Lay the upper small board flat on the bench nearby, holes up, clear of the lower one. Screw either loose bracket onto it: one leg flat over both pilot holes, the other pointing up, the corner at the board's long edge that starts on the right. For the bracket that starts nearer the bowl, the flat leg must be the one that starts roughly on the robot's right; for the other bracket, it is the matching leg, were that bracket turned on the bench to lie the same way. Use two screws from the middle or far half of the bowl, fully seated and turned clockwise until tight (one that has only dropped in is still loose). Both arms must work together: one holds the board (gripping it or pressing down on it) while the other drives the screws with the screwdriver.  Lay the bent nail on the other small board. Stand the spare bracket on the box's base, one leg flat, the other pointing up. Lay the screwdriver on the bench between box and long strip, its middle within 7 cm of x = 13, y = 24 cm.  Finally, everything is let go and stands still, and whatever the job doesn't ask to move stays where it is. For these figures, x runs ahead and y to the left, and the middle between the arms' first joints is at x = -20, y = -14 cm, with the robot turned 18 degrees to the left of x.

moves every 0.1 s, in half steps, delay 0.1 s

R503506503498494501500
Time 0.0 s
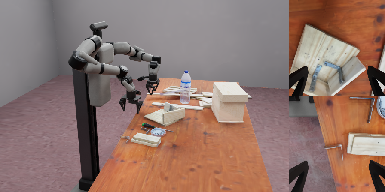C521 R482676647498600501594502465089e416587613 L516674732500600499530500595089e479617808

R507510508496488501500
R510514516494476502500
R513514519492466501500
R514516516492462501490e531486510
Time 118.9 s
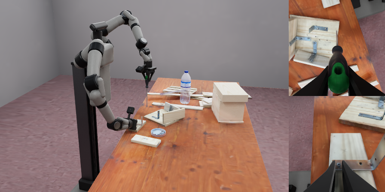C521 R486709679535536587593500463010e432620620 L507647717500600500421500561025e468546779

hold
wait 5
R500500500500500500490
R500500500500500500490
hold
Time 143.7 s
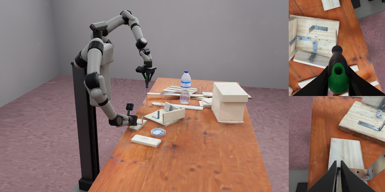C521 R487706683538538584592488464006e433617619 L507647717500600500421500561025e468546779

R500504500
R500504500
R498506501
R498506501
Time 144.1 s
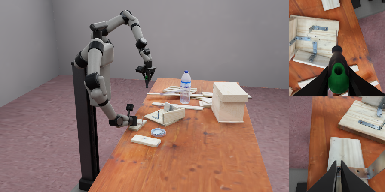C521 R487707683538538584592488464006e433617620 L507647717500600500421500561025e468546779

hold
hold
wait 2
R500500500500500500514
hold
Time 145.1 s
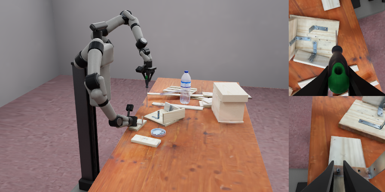C521 R487707683538538584592488464005e433618620 L507647717500600500421500561025e468546779

hold
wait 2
R500500500500500500506
R500500500500500500506
hold
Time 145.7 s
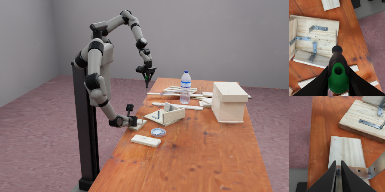C521 R487707683538538584592488464010e433618620 L507647717500600500421500561025e468546779

hold
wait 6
R500482494
R502464487
R507448476492490503500
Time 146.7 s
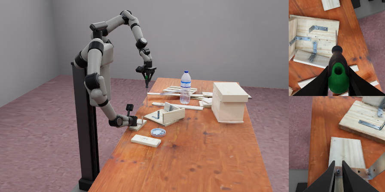C521 R488704683538537585592487464010e433615619 L507647717500600500421500561025e468546779

R507448466485482505500
R513458466480476505500
R511472473479472507500
R508480480479470507500
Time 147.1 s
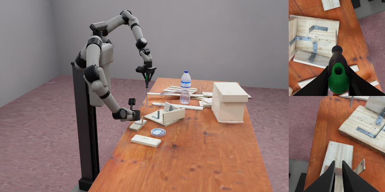C521 R489696678525546585597487479010e434605618 L507647717500600500421500561025e468546779

R510482481480470505500
R514484485480468503500
R516486479477468502500
R518486479477468500500
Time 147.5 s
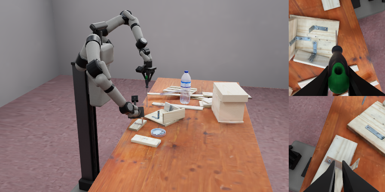C521 R490693675501560580599490506010e438598619 L507647717500600500421500561025e468546779

R522486479478468497500
R522490479478468497500
R520492480478468497500
R523492481479468495500e523494511
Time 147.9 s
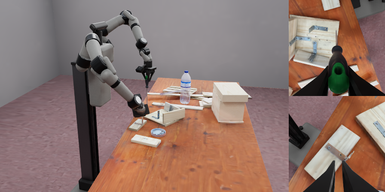C521 R494692670485572568595492529010e443595622 L507647717500600500421500561025e468546779

R523492481481468494500e523498511
R520496480481468494500
R518500479481466494500
R521498482482466491500
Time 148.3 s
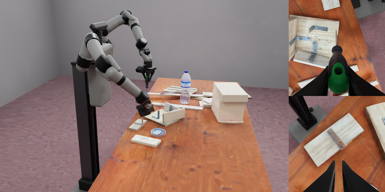C521 R498691666476580555587493549010e448594624 L507647717500600500421500561025e468546779

R527496482481468490500
R524498483483468487500
R523500481483468487500
R526502482485468486500
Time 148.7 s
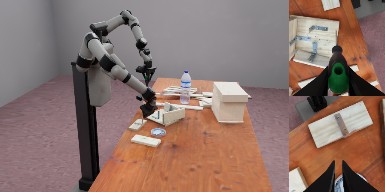C521 R503692661471589536570494571010e454594628 L507647717500600500421500561025e468546779

R528502484486468486500
R527504486488468485500
R527506486488468483500
R527506486490468482500
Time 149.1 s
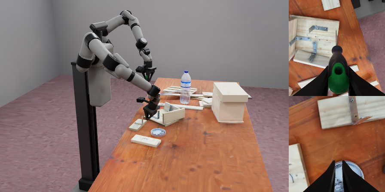C521 R507693658473594521553496585010e457594631 L507647717500600500421500561025e468546779

R526506489491468482500
R525508487493470481500
R521512488494470483500
R521512493494468483500
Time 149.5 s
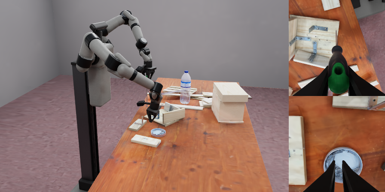C521 R514695652484599507530498595010e460595633 L507647717500600500421500561025e468546779

R516516498496466482500e495516491
R516516498498468482500e491518486
R513518493500470481500
R507522483500470481500
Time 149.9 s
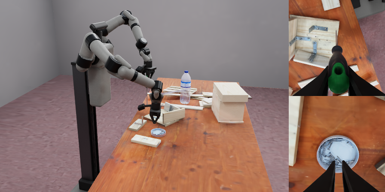C521 R518698652497600501504499600010e459597632 L507647717500600500421500561025e468546779

R510522486500470481500
R512520492502470480500
R508520493502470482500
R506524492503474484500
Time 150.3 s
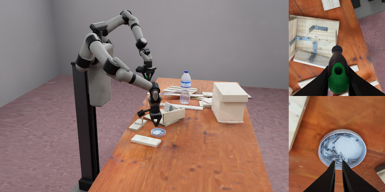C521 R521701650510600502484500599010e457599630 L507647717500600500421500561025e468546779

R499530492504480488500
R497526497504484492500
R495516498502490495500
R497512499501494497500
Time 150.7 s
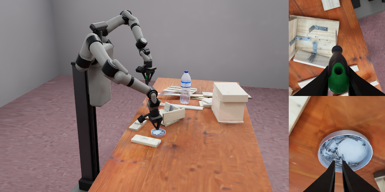C521 R523706649518598505469501595010e456602629 L507647717500600500421500561025e468546779

R496514495
R495516498502498499500
R496514501
R497512503502496499500
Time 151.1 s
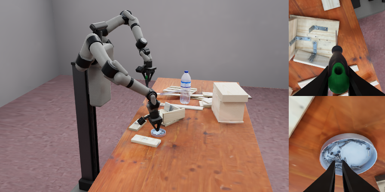C521 R523708648519598506468501595010e456603629 L507647717500600500421500561025e468546779

R499512503
R499512504502496499500
R498508505
R498504505
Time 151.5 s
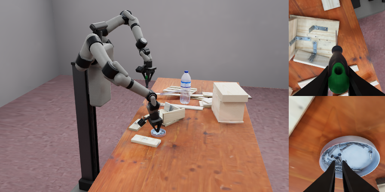C521 R523709648519598506467501594010e456604629 L507647717500600500421500561025e468546779

R497502503
R497502503
R497502503
R497502503
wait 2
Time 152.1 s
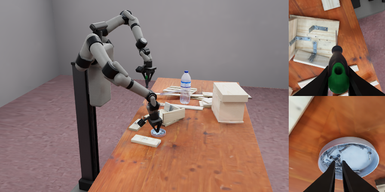C521 R522710648519598507466500594010e456604629 L507647717500600500421500561025e468546779

hold
R496502508
R495502510
R496502506
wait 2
R501504497
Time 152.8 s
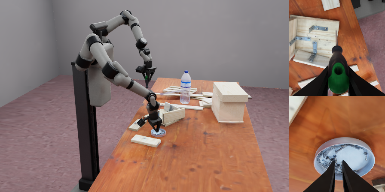C521 R522710649519598507466500594010e456604629 L507647717500600500421500561025e468546779

R504506494
R504506492
R505506496
R504506501
R503506503
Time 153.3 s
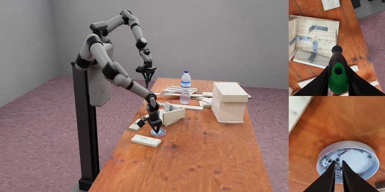C521 R522712648519598506466501594010e456605630 L507647717500600500421500561025e468546779

R503504503
hold
hold
hold
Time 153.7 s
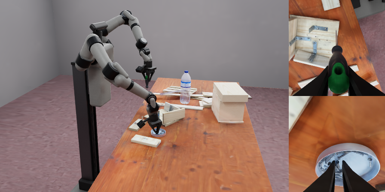C521 R522712648519598506466500594010e456606630 L507647717500600500421500561025e468546779

hold
R503500501
R504502499
R504504499
R503504501
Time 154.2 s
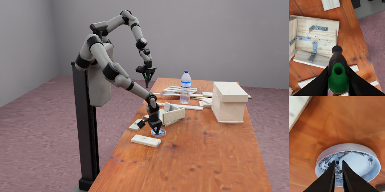C521 R522713648519598506466500594010e457606630 L507647717500600500421500561025e468546779

hold
hold
R504498499
R504498501
hold
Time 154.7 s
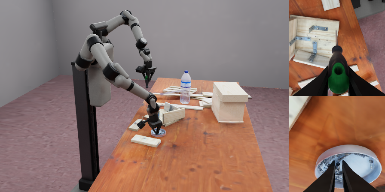C521 R522713648519598506466500594010e457606630 L507647717500600500421500561025e468546779

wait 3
R499500498
R499502498
R497504499
R497504499
hold
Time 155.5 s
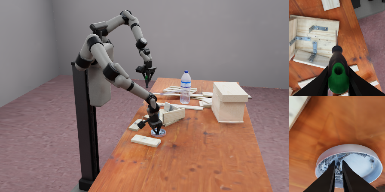C521 R522714648519598507466500594010e457607631 L507647717500600500421500561025e468546779

hold
hold
hold
R500502500
R500504500
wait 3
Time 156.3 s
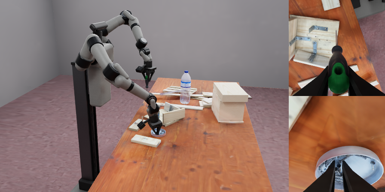C521 R522714648519598506466500594010e457607631 L507647717500600500421500561025e468546779

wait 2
R501500502500500500490
R501500502500500500490
R500500500500500500495
R499500498500500500495
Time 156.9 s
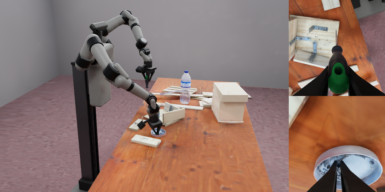C521 R522714649519598507466500594005e457607631 L507647717500600500421500561025e468546779

R500500500500500500495
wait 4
R499490498
R500482500500502500495
R496474499498512505495
R494466494493522511495
R493468492493528515495
R492476494494530519495
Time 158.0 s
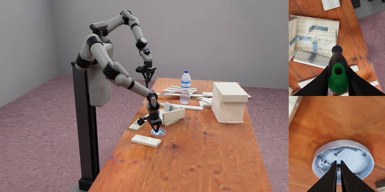C521 R521710650514599504476499597005e457605630 L507647717500600500421500561025e468546779

R487484500497532520495
R487486505497532520495
R487484507497532520495
R487484505498532520495
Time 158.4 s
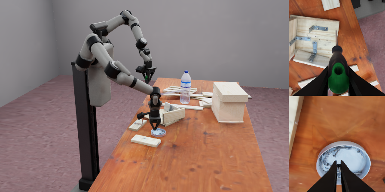C521 R518707650498600501503499600005e459604632 L507647717500600500421500561025e468546779

R486484507500532519495
R483486506501530521495
R481486507503530520495
R480486509505530520495
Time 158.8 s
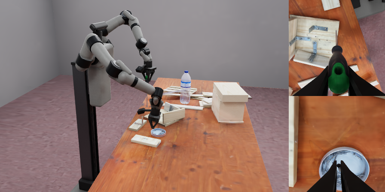C521 R514704653484599506527499596005e461603634 L507647717500600500421500561025e468546779

R479488507505532520495
R477492506503532520495
R477492506505532520495
R476492504506532517495
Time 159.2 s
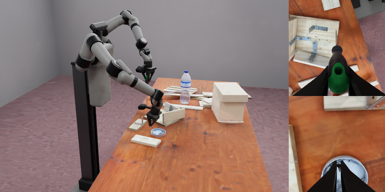C521 R511702656474595515546498589005e461603634 L507647717500600500421500561025e468546779

R474492499508532516495
R468494494509532518495
R472494504510534518495
R469496507512532517495
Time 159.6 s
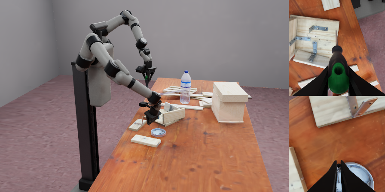C521 R508700658470591529566498575005e458603631 L507647717500600500421500561025e468546779

R468498505514532516495
R465502504514532516495
R466502506514532516495
R467500508516532516495
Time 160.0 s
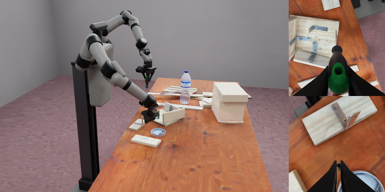C521 R503700661470583548584498555005e453603627 L507647717500600500421500561025e468546779

R469498509517532513495
R470500506517534511495
R473502507518534509495
R475502509520534508495
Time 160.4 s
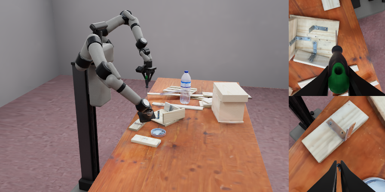C521 R498699663478574564594499534005e447604623 L507647717500600500421500561025e468546779

R475502509520534508495
R475502509520534508495
R477502508521534505495
R479504507520534503495
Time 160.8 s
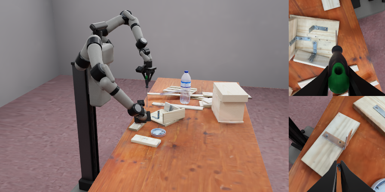C521 R496699666493562578599499510005e440605619 L507647717500600500421500561025e468546779

R477504508520534503495
R480504509522534501495
R484502510521534499495
R486502507519532500495
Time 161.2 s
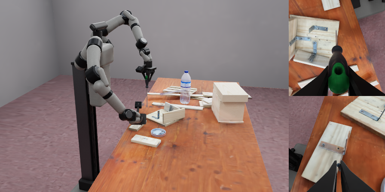C521 R494700667510552585599499489005e434608617 L507647717500600500421500561025e468546779

R487500507513520500495e471514491
R491500505514520497495e472518493
R498500505517528494495
R492504503512520498495
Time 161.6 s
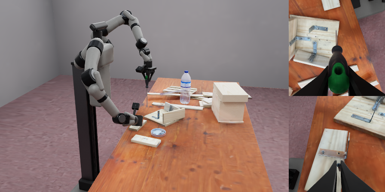C521 R492700669526543587596499472005e429611616 L507647717500600500421500561025e468546779

R493502505511514500495
R499498504509516497495
R501496502506510498495
R494500502
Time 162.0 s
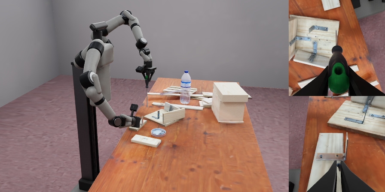C521 R491702670536537586592500461005e427614616 L507647717500600500421500561025e468546779

R497496499
R499496498
R499496498
R497496499
R497498499
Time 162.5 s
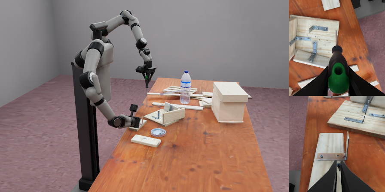C521 R491702670537537586592500461005e427614616 L507647717500600500421500561025e468546779

hold
hold
hold
R507502519505500502495
R515506535506500506495
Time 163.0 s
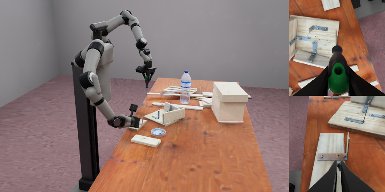C521 R491701670537536586592501460005e427615616 L507647717500600500421500561025e468546779

R513504536506500504495
R513502536506500504495
R511506530506500504495
R511506532505500502495
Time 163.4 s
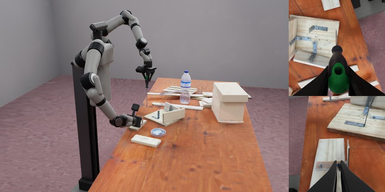C521 R494702676536534587592505460005e429617617 L507647717500600500421500561025e468546779

R510504528505498502495
R511504519
R509502514
R505504507
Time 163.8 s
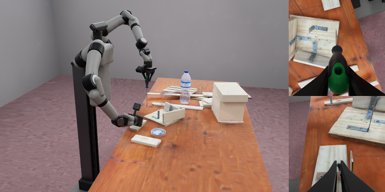C521 R495702680535532588592507461005e430618618 L507647717500600500421500561025e468546779

R503504503
R503506501
R502510499
R502512499
R499510503
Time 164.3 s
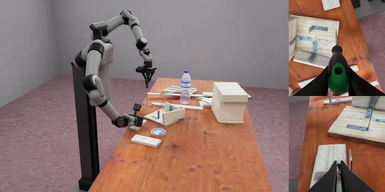C521 R495703679535532588592508461005e430619618 L507647717500600500421500561025e468546779

R499508504
R501506504
R501504504
R501500504
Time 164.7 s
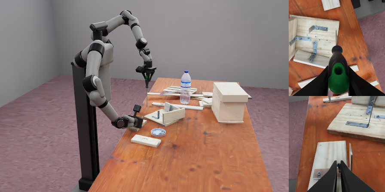C521 R495705679535533588591508460005e430620619 L507647717500600500421500561025e468546779

R500500506
R501498504
R501498504
hold
hold
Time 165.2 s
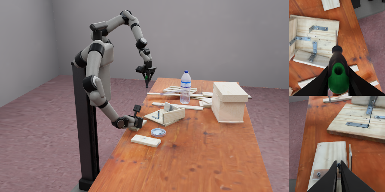C521 R495705680535532588592508461005e430621619 L507647717500600500421500561025e468546779

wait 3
R500504500
R498506501
R498506501
R498506501
hold
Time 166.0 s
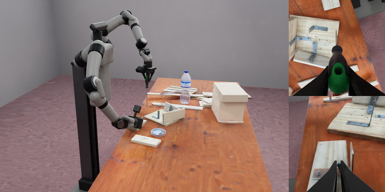C521 R495706680535532588592508461005e431621619 L507647717500600500421500561025e468546779

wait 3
R500502500
R500504500
R500504500
R500504500
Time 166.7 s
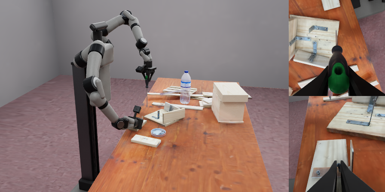C521 R495707680535532588592508461005e431622620 L507647717500600500421500561025e468546779

R500504500
R500506500
R500506500
R500504500
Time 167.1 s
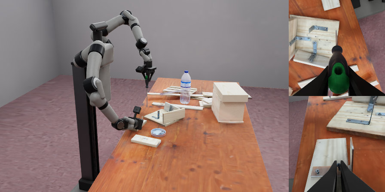C521 R495708679535532588592508461005e431623620 L507647717500600500421500561025e468546779

R501504502
R501504502
hold
hold
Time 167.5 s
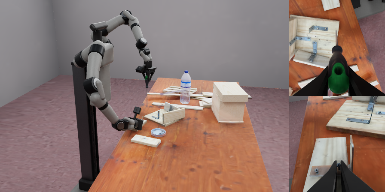C521 R495708680535532588592508461005e431623620 L507647717500600500421500561025e468546779

hold
hold
R500500500501500502514
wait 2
R501500497500502500492
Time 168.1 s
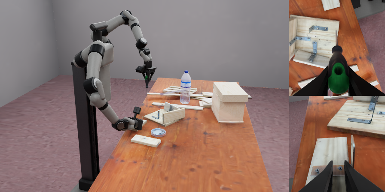C521 R495708680534532588592508461017e431624620 L507647717500600500421500561025e468546779

R501500497500502500490
R500502500500502500495
R500500500
hold
